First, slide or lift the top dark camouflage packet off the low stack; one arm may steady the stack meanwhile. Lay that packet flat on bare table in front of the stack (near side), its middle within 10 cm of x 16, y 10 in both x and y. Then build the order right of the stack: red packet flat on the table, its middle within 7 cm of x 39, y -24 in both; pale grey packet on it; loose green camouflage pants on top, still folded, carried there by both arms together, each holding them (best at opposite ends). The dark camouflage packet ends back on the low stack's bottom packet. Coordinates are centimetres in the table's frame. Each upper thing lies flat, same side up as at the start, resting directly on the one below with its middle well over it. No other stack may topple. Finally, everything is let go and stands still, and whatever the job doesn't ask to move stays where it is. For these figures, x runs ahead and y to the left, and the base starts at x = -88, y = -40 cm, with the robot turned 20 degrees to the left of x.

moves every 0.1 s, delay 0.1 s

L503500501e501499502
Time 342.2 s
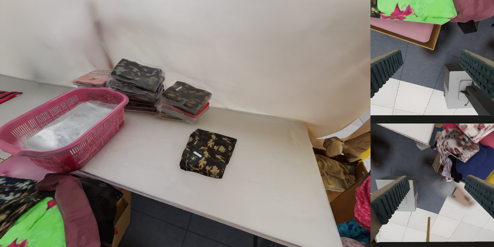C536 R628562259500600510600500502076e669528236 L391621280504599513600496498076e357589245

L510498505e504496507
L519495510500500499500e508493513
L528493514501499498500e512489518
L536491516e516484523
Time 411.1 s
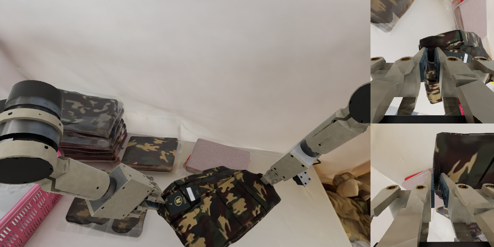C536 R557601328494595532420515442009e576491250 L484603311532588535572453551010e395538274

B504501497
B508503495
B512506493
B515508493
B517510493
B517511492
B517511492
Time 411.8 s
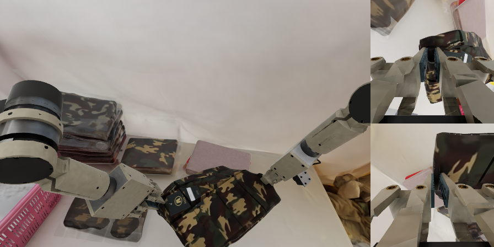C536 R557601328494595532420515442009e576491249 L484603311532588535572453551010e395538274

B517511491
B517511491
B517511491
B517512491
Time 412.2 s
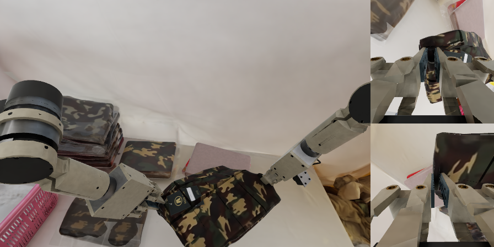C536 R557601328494595532420515442009e576491249 L484603311532588535572453551010e395538274

B517512492
B517512492
B517512492
B517511491
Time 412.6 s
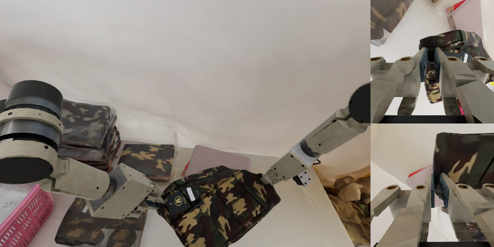C536 R557601328494595532420515442009e576491249 L484603311532588535572453551010e395538274

B516511491
B516511491
B516511491
B517511491
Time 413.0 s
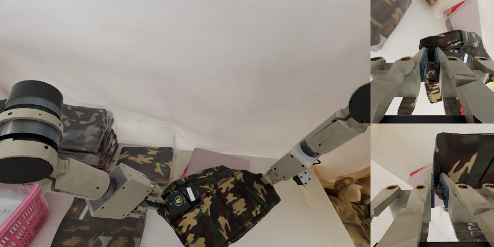C536 R557601328494595532420515442009e576491249 L484603311532588535572453551010e395538274

B517511491
B517512491
B517512491
B517512492
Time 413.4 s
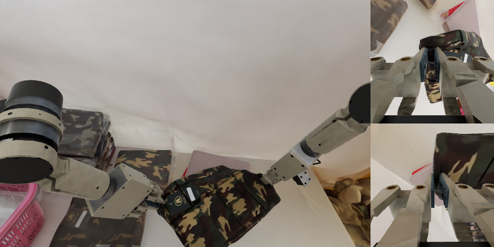C536 R557601328494595532420515442009e576491249 L484603311532588535572453551010e395538274

B517512492
B517511492
B517511492
B517511491
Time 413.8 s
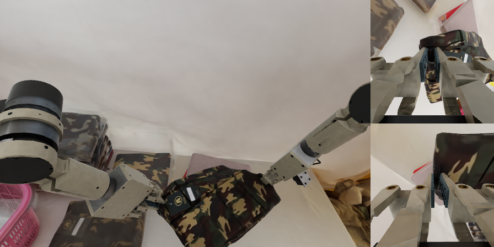C536 R557601328494595532420515442009e576491249 L484603311532588535572453551010e395538274

B516511491
B516512491
B516512491
B517512492
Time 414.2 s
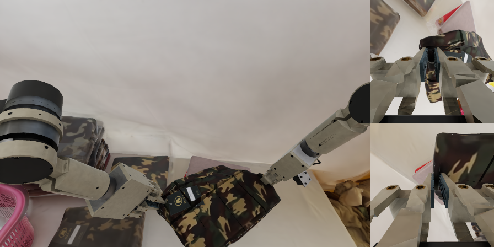C536 R557601328494595532420515442009e576491249 L484603311532588535572453551010e395538274

B517512492
B517511492
B517511491
B517511491
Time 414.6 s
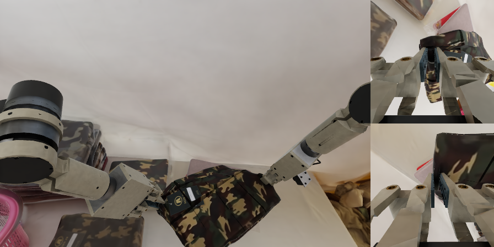C536 R557601328494595532420515442009e576491249 L484603311532588535572453551010e395538274

B516511491
B516512491
B516512491
B517512491
